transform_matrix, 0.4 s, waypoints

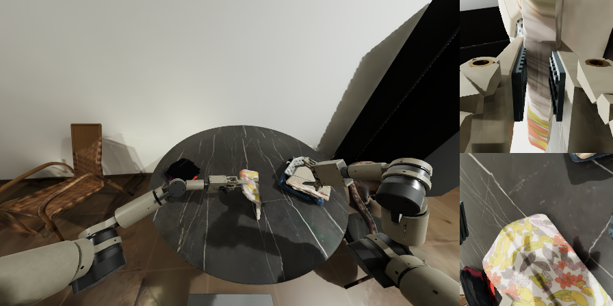R 567 -320 212, 62 29 -73, -62 -37 -69, 75. L 586 -68 127, 27 -92 -28, 4 31 -95, 11. Base. Camera 167 -1 650, 79 0 -62, 0 -100 0
right matrix: 0.470 -0.625 0.623 0.567 -0.881 -0.374 0.291 -0.320 0.051 -0.686 -0.726 0.212; gripper: 0.075
left matrix: -0.963 0.039 0.265 0.586 -0.241 0.305 -0.921 -0.068 -0.117 -0.951 -0.285 0.127; gripper: 0.011
base: 0.000 0.000 0.000

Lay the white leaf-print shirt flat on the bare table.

right matrix: 0.468 -0.626 0.624 0.567 -0.882 -0.373 0.287 -0.320 0.052 -0.685 -0.727 0.212; gripper: 0.076
left matrix: -0.963 0.037 0.265 0.587 -0.241 0.306 -0.921 -0.063 -0.116 -0.951 -0.286 0.125; gripper: 0.000
